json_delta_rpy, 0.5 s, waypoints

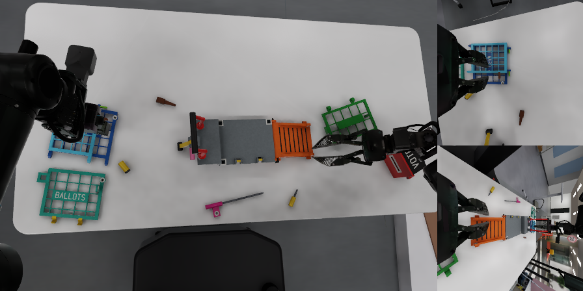R 406 -218 59, -4 85 -53, 100 5 0, 22. L 466 361 40, 1 -2 -100, -15 -99 1, 27. Camera 300 194 843, 15 -18 -97, -3 -98 18

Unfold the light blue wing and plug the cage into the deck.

{"right": {"position": {"x": -0.1, "y": 0.1, "z": -0.1}}, "left": {"position": {"x": -0.1, "y": 2.7, "z": -20.1}, "rotation": {"roll": 0.3, "pitch": 0.0, "yaw": 0.1}, "grip": 0.29}}
